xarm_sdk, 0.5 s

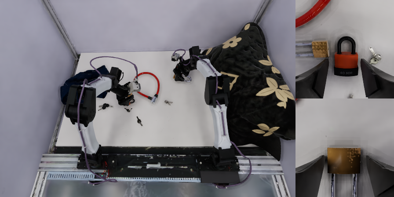R 563 -144 19, 28 65 -71, 92 -40 0, 78. L 367 177 29, 10 -50 -86, -98 -21 1, 58. Camera -163 2 965, 50 5 -87, 2 -100 -4
right.set_servo_cartesian([563.4, -143.7, 18.6, -179.9, -44.8, 66.4])
right.set_gripper_position(758)
left.set_servo_cartesian([366.7, 177.2, 28.8, 179.3, -30.7, -77.6])
left.set_gripper_position(569)

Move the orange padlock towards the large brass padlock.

right.set_servo_cartesian([562.5, -145.0, 17.6, -179.3, -44.4, 66.1])
right.set_gripper_position(163)
left.set_servo_cartesian([363.2, 178.2, 17.7, 178.9, -29.5, -77.5])
left.set_gripper_position(578)
